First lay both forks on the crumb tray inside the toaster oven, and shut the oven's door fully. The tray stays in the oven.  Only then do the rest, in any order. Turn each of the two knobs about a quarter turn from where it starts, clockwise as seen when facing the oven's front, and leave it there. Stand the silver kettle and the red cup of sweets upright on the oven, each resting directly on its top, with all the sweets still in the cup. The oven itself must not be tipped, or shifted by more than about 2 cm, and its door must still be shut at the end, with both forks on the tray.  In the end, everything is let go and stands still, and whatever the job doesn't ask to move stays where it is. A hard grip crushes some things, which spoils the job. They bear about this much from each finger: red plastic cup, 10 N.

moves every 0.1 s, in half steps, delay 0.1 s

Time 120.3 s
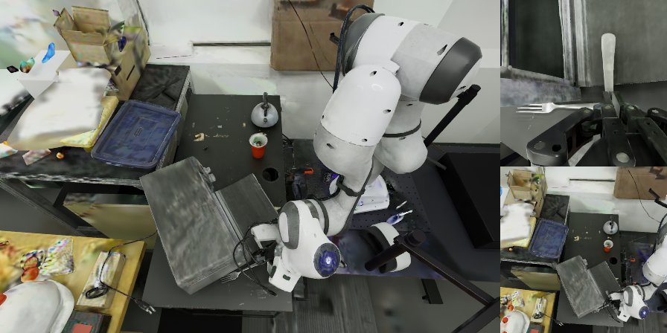C556 R506717317460587528586526544008e565565354

R440464628482498547493
R433468617478500545493
R418472596472498544493
R408476581467496540493
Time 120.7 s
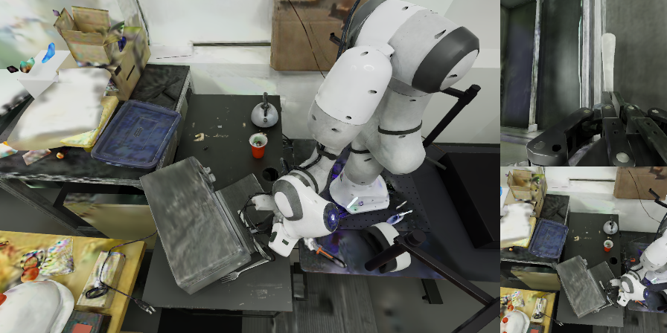C556 R494714334439577517575550543008e566563360

R410480560469494534493
R413486545470494529493
R436490524482496519493
R459492511490500512493
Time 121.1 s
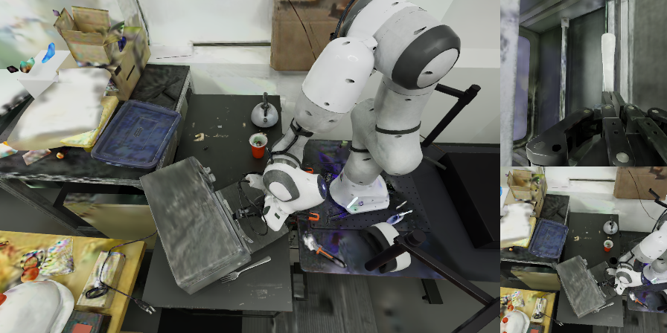C556 R482713342428569503565567537008e563564364

R479492502496502507493
R487488500498502508493
R491486503500500506493
R491486503500500506493
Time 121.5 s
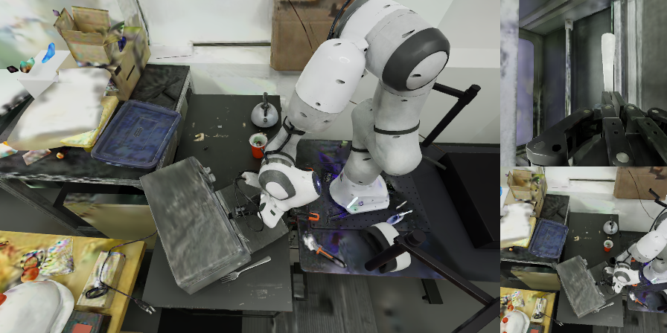C556 R480714342427569502565568535008e561564364

R493486504500500506493
R494488505
R499490504
R503492505
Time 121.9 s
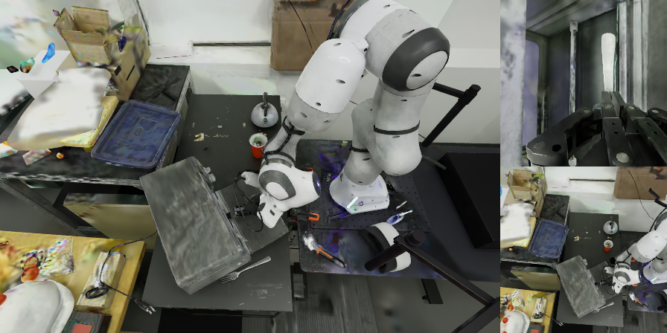C556 R479713342426567502563569535008e561564364

R503492503
R505494504
R505494504
R506496502
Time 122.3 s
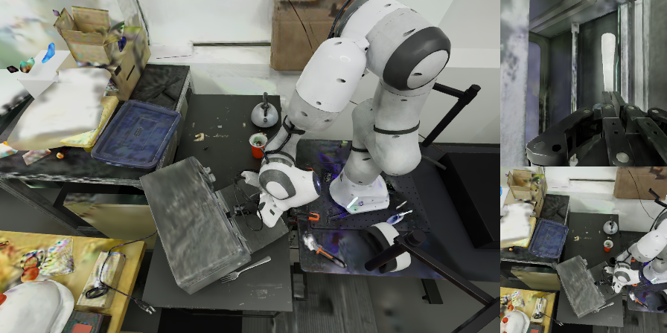C556 R479712342425567502563569535008e562564364

hold
hold
hold
hold
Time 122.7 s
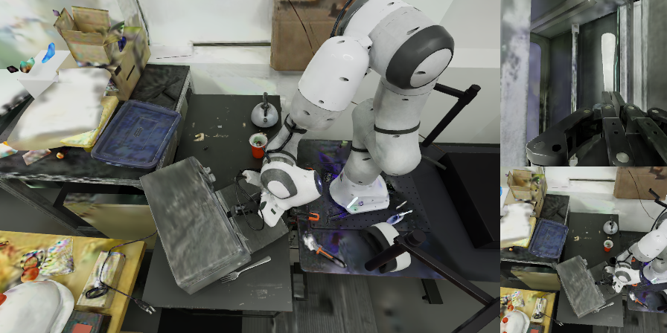C556 R479712342425567502563570535008e563564364

hold
R480518490
R460534479498500499493
R446548471
R438564464497500495493
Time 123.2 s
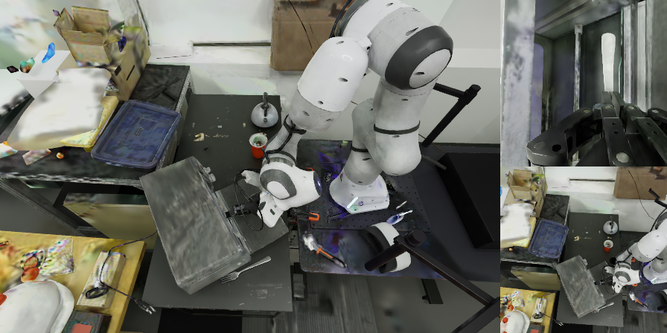C556 R476712341424565502561571535008e560565364

R440570465498500493493
R442572465498500493493
R447566469
R450560472
